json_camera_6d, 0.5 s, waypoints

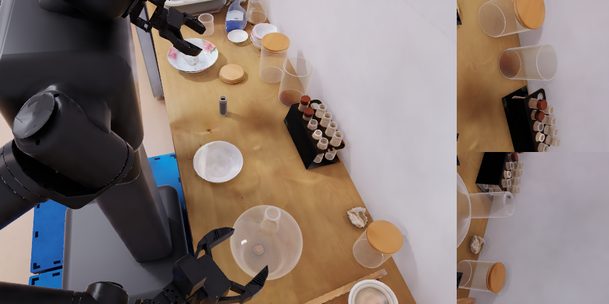R 52 191 704, 75 -42 51, 64 63 -44, 94. L -68 -329 1055, 83 36 42, -6 82 -58, 94. Camera 935, 0 -58 -82
{"right": {"position": [0.052, 0.191, 0.704], "rotation": [0.139, -0.657, -0.741, 0.643, 0.629, -0.436], "gripper": 0.094}, "left": {"position": [-0.068, -0.329, 1.055], "rotation": [0.553, -0.453, -0.699, -0.061, 0.815, -0.576], "gripper": 0.094}}

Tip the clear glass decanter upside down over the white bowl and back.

{"right": {"position": [0.040, 0.191, 0.717], "rotation": [0.021, -0.597, -0.802, 0.707, 0.576, -0.410], "gripper": 0.094}, "left": {"position": [-0.068, -0.329, 1.055], "rotation": [0.553, -0.453, -0.699, -0.061, 0.815, -0.576], "gripper": 0.094}}
